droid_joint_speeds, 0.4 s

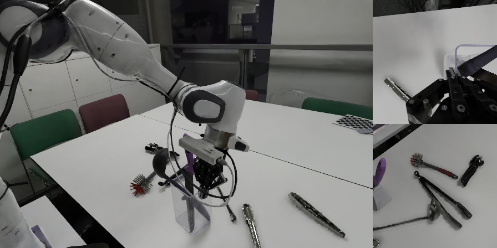R joints -11 28 -23 -107 5 113 -31, 447 -313 146, -34 8 -94, 10 99 5, 4. Camera 27 -664 627, 66 63 -41, 67 -74 -6

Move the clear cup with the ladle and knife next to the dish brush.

[0.04, -0.12, -0.02, 0.03, -0.05, -0.15, 0.05, 1.00]
